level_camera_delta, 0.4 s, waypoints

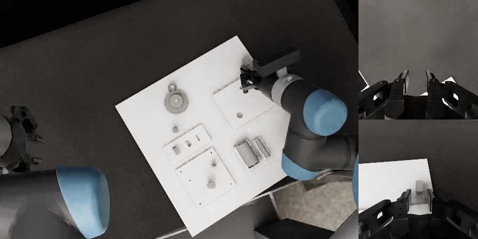R 188 798 304, -30 74 60, 90 0 44, 28. L -273 608 69, 0 100 0, 6 0 100, 28. Camera 833, 0 98 21, 100 0 0

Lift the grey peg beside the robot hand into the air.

R500499500500501500472 L500500500500500500499
